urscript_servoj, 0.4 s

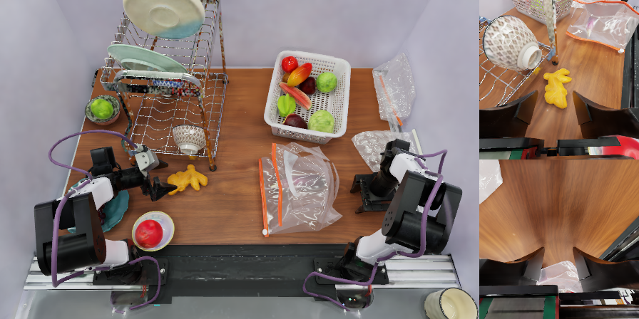R joints -23 87 44 -47 2 65, 208 -363 21, -1 -3 -100, -100 -4 1, 64. L joints 14 78 27 -6 69 56, 267 217 79, 42 -86 -31, -90 -43 -1, 76. Camera -171 13 954, 49 -1 -87, 0 -100 1
servoj([-0.3988, 1.5157, 0.7711, -0.8210, 0.0290, 1.1376]) # right
rq_move(64) # right
servoj([0.2433, 1.3632, 0.4629, -0.1054, 1.1962, 0.9833]) # left
rq_move(28) # left

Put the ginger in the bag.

rq_move(65) # right
servoj([0.2645, 1.5847, 0.2992, 0.6132, 1.3281, 0.6432]) # left
rq_move(25) # left
